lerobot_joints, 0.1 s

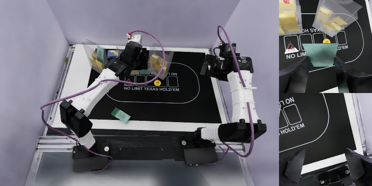R joints -7 77 90 -69 9 12, 285 -362 278, 52 -23 -82, -39 -92 1, 86. L joints -42 98 100 -36 -10 -29, 376 -3 299, 75 -39 -54, -25 -92 31, 50. Camera -147 67 933, 48 -6 -88, -8 -100 2
{"right_j1.pos": -7.3, "right_j2.pos": 77.2, "right_j3.pos": 89.8, "right_j4.pos": -68.8, "right_j5.pos": 8.9, "right_j6.pos": 12.4, "right_grip.pos": 100, "left_j1.pos": -42.2, "left_j2.pos": 98.4, "left_j3.pos": 99.9, "left_j4.pos": -35.6, "left_j5.pos": -10.1, "left_j6.pos": -29.0, "left_grip.pos": 57}

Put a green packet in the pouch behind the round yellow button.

{"right_j1.pos": -17.9, "right_j2.pos": 79.6, "right_j3.pos": 89.0, "right_j4.pos": -75.6, "right_j5.pos": -0.6, "right_j6.pos": 0.3, "right_grip.pos": 100, "left_j1.pos": -41.4, "left_j2.pos": 107.9, "left_j3.pos": 110.6, "left_j4.pos": -12.6, "left_j5.pos": 1.3, "left_j6.pos": -4.4, "left_grip.pos": 40}
